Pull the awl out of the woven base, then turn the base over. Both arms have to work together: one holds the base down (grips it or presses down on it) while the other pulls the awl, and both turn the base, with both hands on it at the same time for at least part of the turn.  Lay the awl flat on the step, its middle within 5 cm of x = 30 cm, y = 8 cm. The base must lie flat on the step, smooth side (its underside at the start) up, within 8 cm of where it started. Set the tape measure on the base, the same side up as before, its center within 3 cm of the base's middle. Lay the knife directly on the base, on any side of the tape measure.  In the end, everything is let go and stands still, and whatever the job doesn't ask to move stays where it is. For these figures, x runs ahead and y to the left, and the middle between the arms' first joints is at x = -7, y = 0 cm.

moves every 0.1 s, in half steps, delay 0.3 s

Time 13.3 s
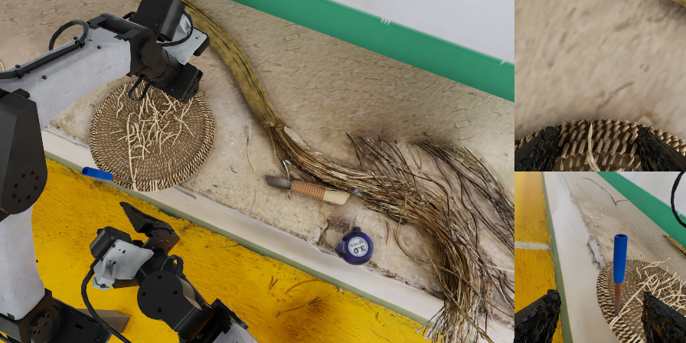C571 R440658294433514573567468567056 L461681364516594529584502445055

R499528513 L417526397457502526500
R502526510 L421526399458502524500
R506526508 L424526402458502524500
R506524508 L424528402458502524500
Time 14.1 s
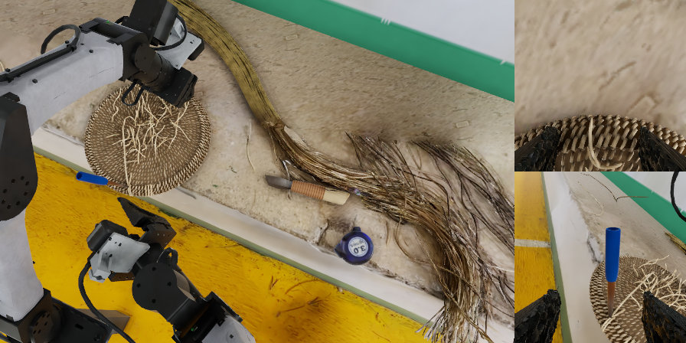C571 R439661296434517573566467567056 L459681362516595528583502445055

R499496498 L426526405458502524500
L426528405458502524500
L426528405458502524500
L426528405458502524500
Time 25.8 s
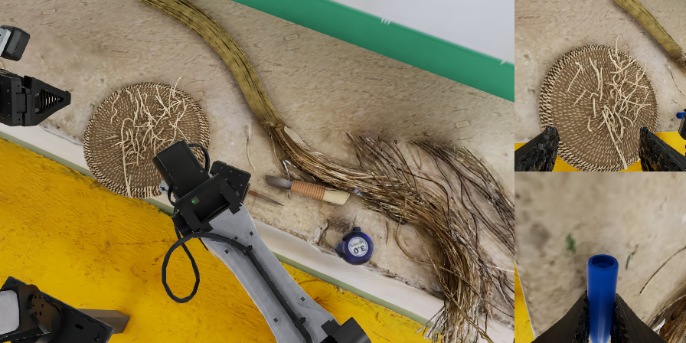C571 R488683313520587544536451579014 L420642337553573543583464458055

hold
hold
L499504498
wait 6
R502482499500500500540
R502464499500500500540
R500438500504496499533
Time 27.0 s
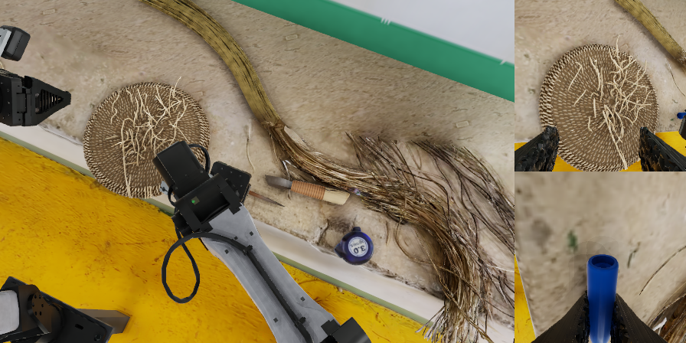C571 R488683313521587544536451579014 L419642337553573543583464458055

R497424495506492501505
R491382504518486502500
R490338510528484502500
R487344516530486504500
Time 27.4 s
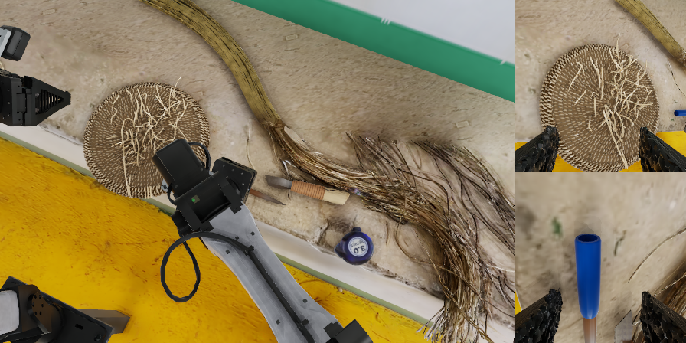C571 R490680313524586544536450579056 L419642337553574543584464458055

R463352499542482504500
R438378475549478500500
R418404457553476499500
R398404469562474505500
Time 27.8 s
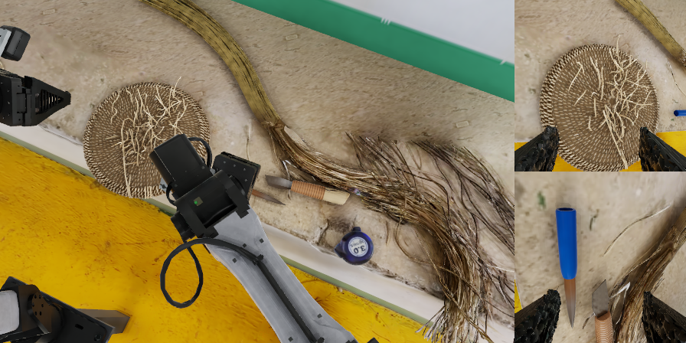C571 R492667312524583550531444577056 L419642337553574543584464458055

R407406490562480512500
R416412498564484514500
R413416498566484517500
R423418502560486516500
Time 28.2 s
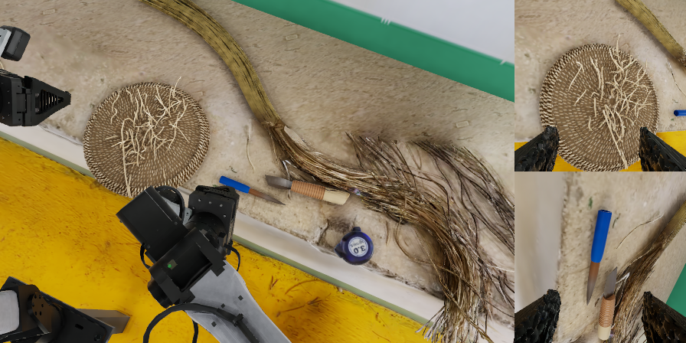C571 R481665298523574563514433573056 L419642337553574542584464458055

R415428504561484518500
R405434508567482519500
R424430514558486520500
R422444518558486520500
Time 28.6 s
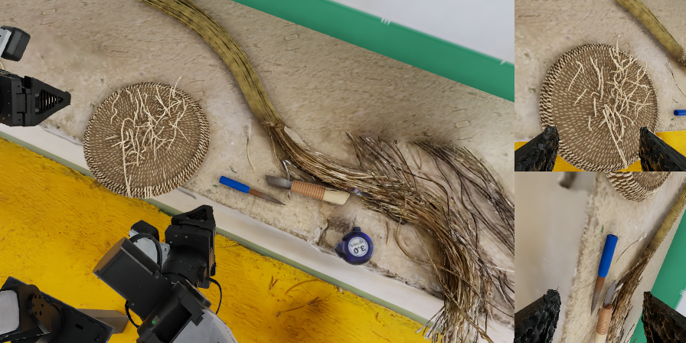C571 R473668293518562577505422562056 L419642336553574542584464458055

R418462526561484521500
R430474525551488518500
R431504524550486512500
R430508525551484513500
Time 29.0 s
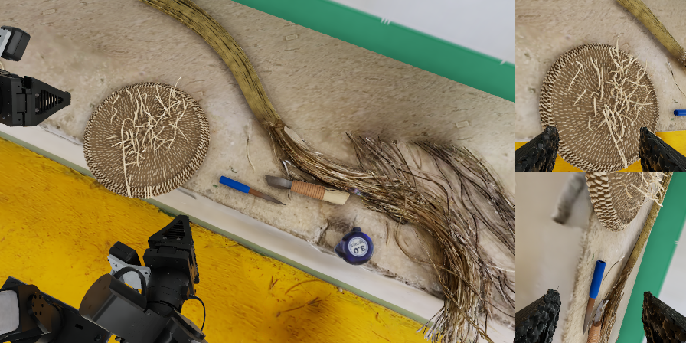C571 R466667291511547588501412547056 L419642336553574542584464458055

R435500526550484516500
R435504529550484516500
R433496533553482516500
R429486535553482519500
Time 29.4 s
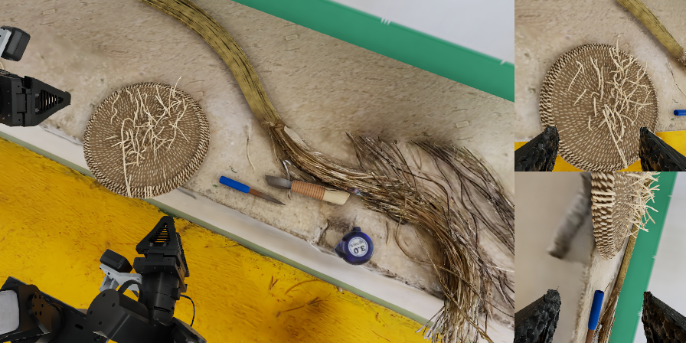C571 R458678293503531595494405531056 L419642336553574542584464458055

R433460557547484521500
R440434574542486524500
R446416572536488526500
R463418575529490524500
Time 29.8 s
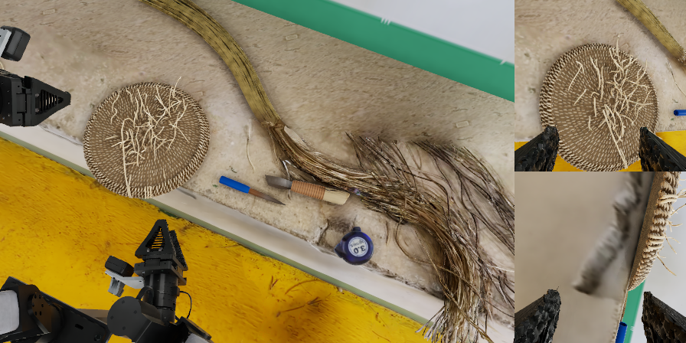C571 R452692296498518598487402518056 L419642336553574542584464458055

R476436566521492519500
R474448557517490517500
R475458544515490514500
R475466537512490511500
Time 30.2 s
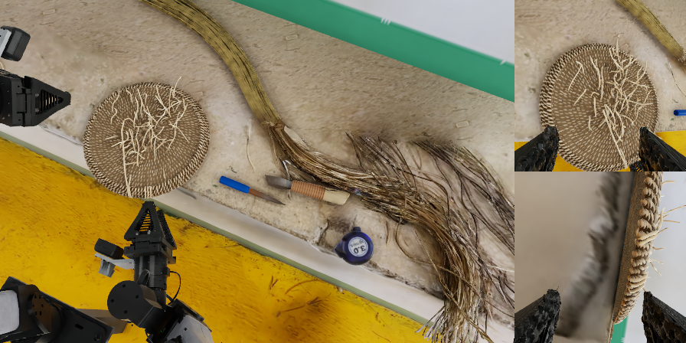C571 R448687307495509599492401509056 L419642336553574542584464458055

R477470533511492509500
R479470532510492508500
R480468531510492508500
R483468532511492509500
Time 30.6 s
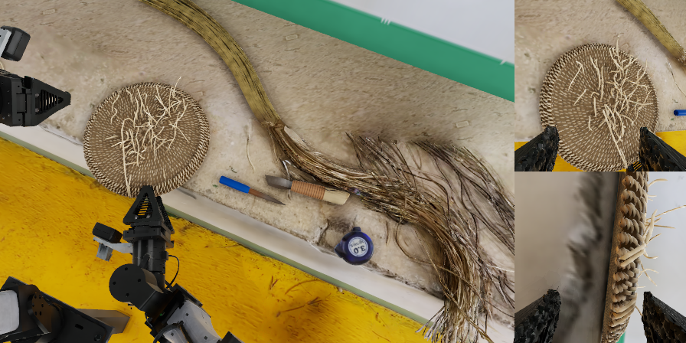C571 R447685312495507600495400507056 L419642336553574542584464458055

R483468532511492509500
R482468527511492509500
R483468522511492509500
R482466515511492509500
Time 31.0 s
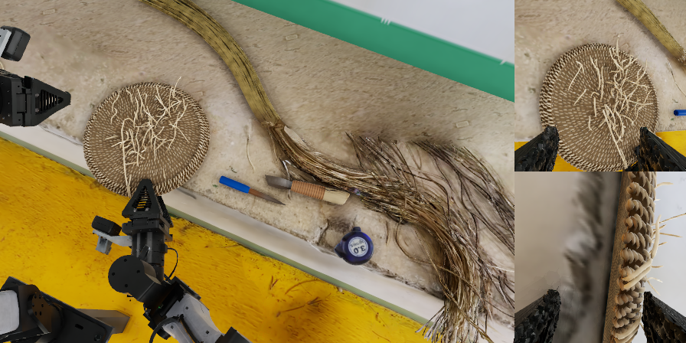C571 R446685315494507600495400507056 L419642336553574542584464458055

R482466513511492509500
R482466513512492511500
R484464512512494511500
R485464513512494511500
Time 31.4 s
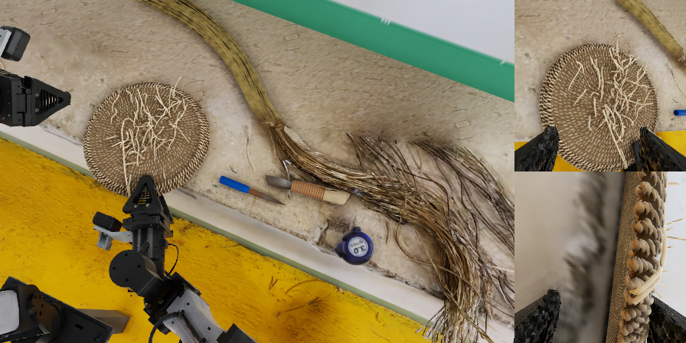C571 R446686316494508600494400508056 L419642336553574542584464458055

R488464511512494511500
R493470507510496510500
R495476503509498509500
R497484500506498505500
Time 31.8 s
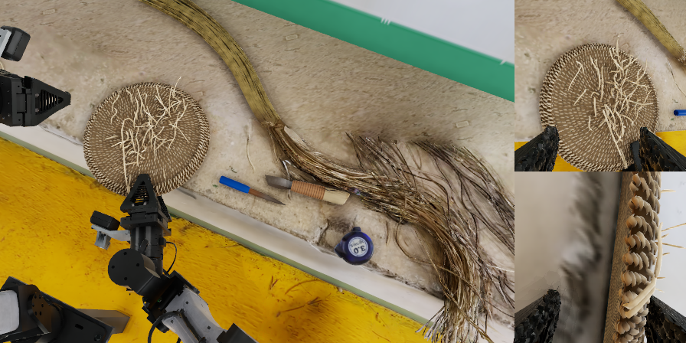C571 R445685317492506599495400506056 L419642336553574542584464458055

R497490500503500505500
R499494498
hold
hold
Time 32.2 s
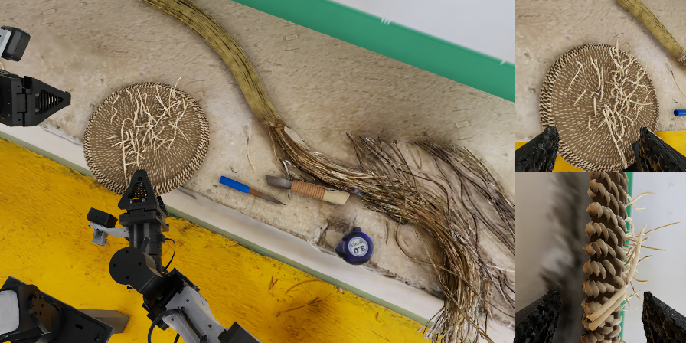C571 R444682318491503600498400503056 L419642336553574542584464458055

hold
R502500499500500500460 L499500496499498496539
R502498499500500500460 L499500491499494491539
R499498498500500500463 L495500482496488483521
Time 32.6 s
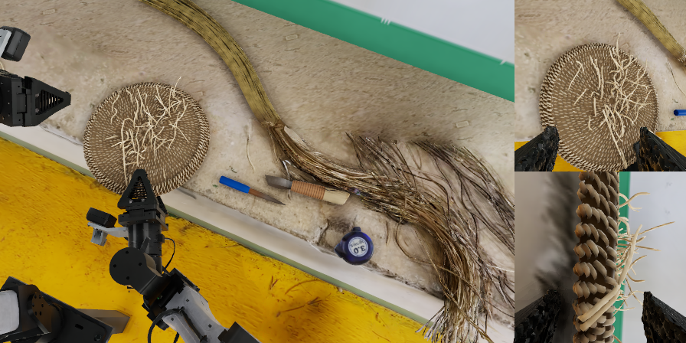C571 R444682318491502600498400502056 L419642336553574542584464458055

R502498499500500500483 L497490478497484478500
R502504499498500497487 L497478475500482473500
R502504499498500497487 L500468476504480470500
R502492499497500500487 L501468477503480469500
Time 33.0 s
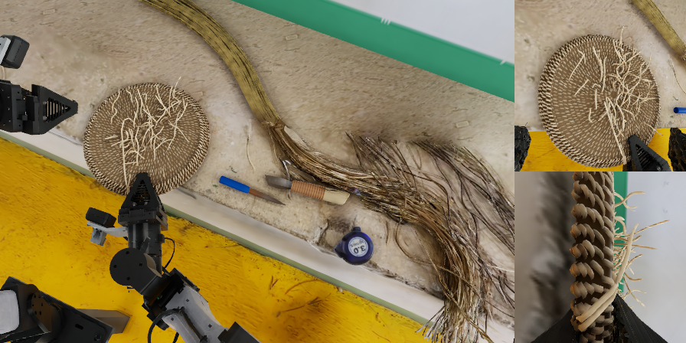C571 R444681318491501600499400501014 L417647333553574540584458466093

R502482499497500502490 L502470479503480469500
R502460499496500515490 L502470482503480469500
R502438499494500526490 L502470482504480468500
R502418499493500539490 L502468482505482469500
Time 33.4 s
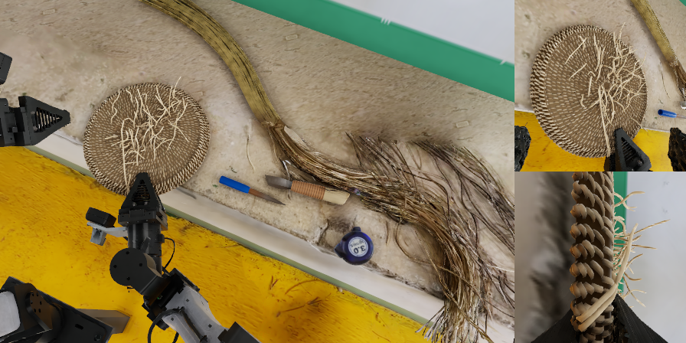C571 R444681318491501600499400501014 L416646328557570543581446479093

R499402498492500552490 L502468482505482469500
R497396500494500558490 L502470482505482469500
R497392500496500564490 L501470480505482469500
R497392500497500566490 L499472478504482470500
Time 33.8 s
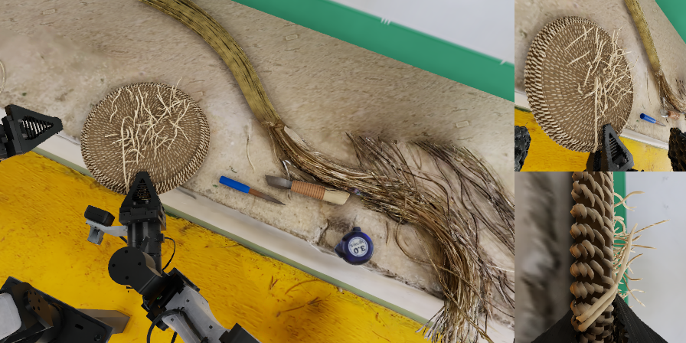C571 R445677318491503600511401504014 L414646323561564547575434492093

R496394498497500566490 L499472478504482470500
R495404496498498556490 L501472480504482470500
R495414496498498546490 L504474478502484472500
R493426493501496533490 L515480494505492479500
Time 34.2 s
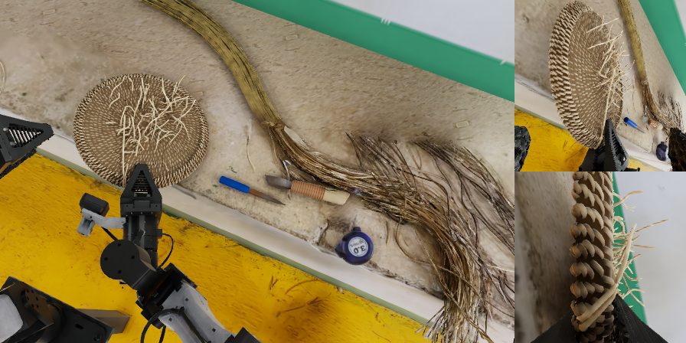C571 R446670319493504600534406506014 L413646319563557553566425503093

R493436493502496523490 L526488509505498487500
R491440491501496519490 L537498525509500491500
R491442491503496518490 L542500539512502496500
R491442491502496516490 L542500549514500500500
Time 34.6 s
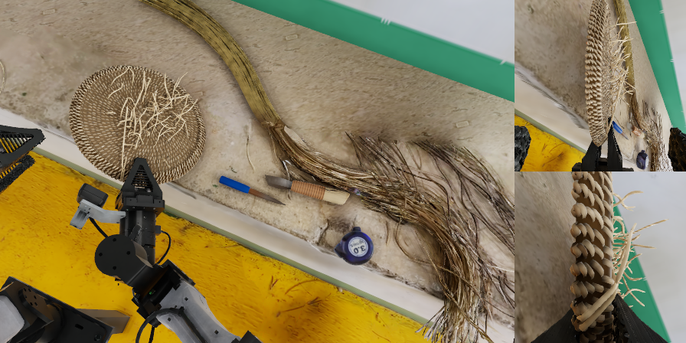C571 R447667320494504600546411506014 L413646317564553556557419512093

R491444491502494516490 L532498556515498504500
R490446492502494513490 L522496553515496504500
R491452494504496509490 L516494550515494504500
R490458497506498505490 L512496545515494504500
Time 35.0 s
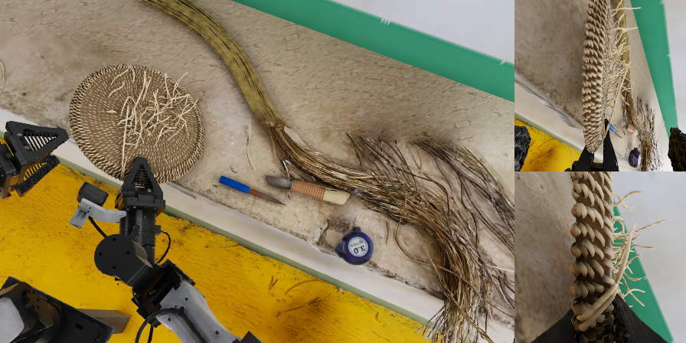C571 R447665319493504600549413507014 L421650320567551553554417512093

R496464498507500503490 L510496539513496505500
R500470500507502503490 L510492535513496505500
R504474502506502501490 L509490533513498505500
R505480504 L507490527512498504500
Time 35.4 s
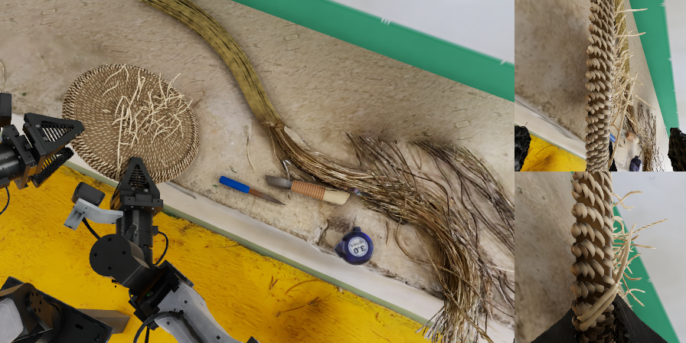C571 R445663318491505599552415509014 L424653324567551555554417512093

R505486504 L507490527512498504500
R505490504 L508492526512498504500
R505492504 L511492526512500504500
R505492504 L506490523512500504500
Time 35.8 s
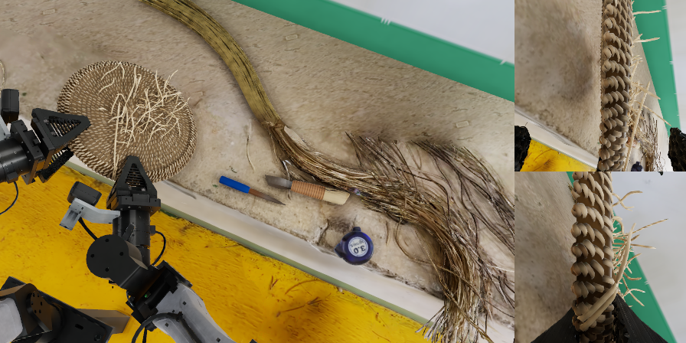C571 R445661318490504599552415509014 L425654326566551556554417512093

R502494503 L502486520514500502500
R501494502 L500484517515500504500
R501496502 L502484516512500504500
L502484516512500504500
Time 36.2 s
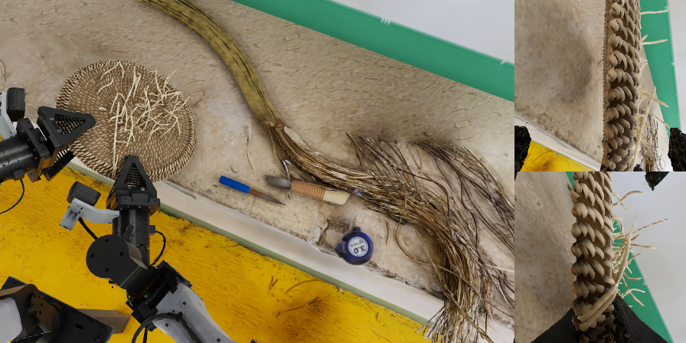C571 R445660318490504599551415508014 L426654327566551556554417512093

L502484516512500504500
L500484514512502504500
L500488510510500503500
L499492506506500501500
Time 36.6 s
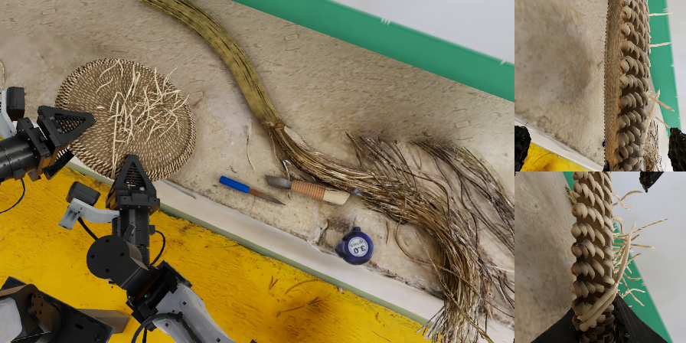C571 R445660318490503599552415507014 L426654328565550557555417511093

L500494503
L500496500
hold
hold
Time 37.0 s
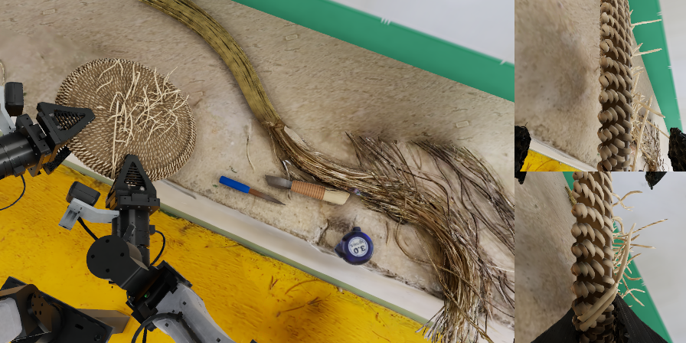C571 R445660318490503599552415507014 L426653329565549558555417508093

L507488500500500500460
L513478501500500500460
L513480501500500500460
L504482502501500502460
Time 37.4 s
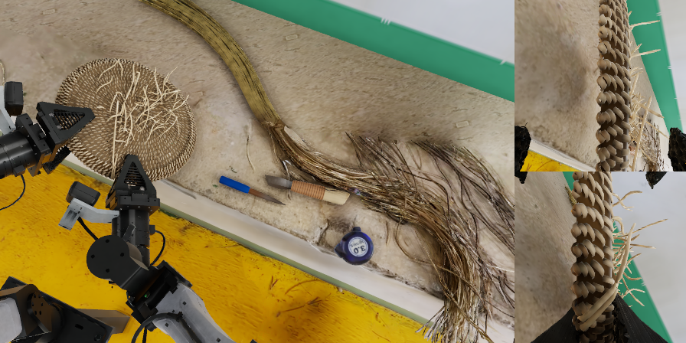C571 R445660318490503599552415507014 L426653329565549558555417508075

L498486504500498500460
L498488504500498500474
R500496500501500502490 L497488502502500506486
R500494500501500504490 L495486503505500514486
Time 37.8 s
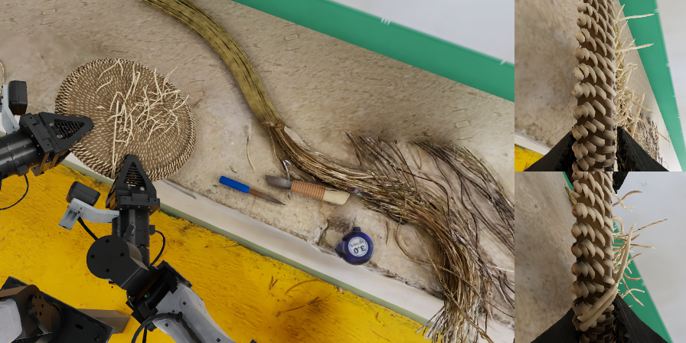C571 R445660318490503599553416508014 L429651329566548558554416508015

R500480500498500518490 L502464503502502528486
R500470500496500532490 L508444504501502543490
R500458500496500542490 L512432506500500552490
R497460500493498546490 L508434504498498556490
